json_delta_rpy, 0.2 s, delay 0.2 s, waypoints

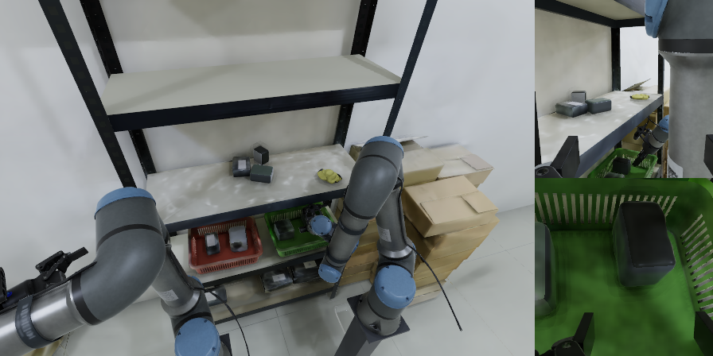R 453 -246 -310, 58 -23 -78, -12 -97 19, 73. L 161 511 149, 41 -91 7, -91 -41 0, 88. Camera -303 205 729, 73 -21 -65, -27 -96 1

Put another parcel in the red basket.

{"right": {"position": {"x": -57.6, "y": 40.1, "z": 43.9}, "rotation": {"roll": -11.0, "pitch": -1.0, "yaw": -0.6}}, "left": {"position": {"x": 0.0, "y": 0.1, "z": -0.1}, "rotation": {"roll": -0.1, "pitch": 0.0, "yaw": 0.1}}}
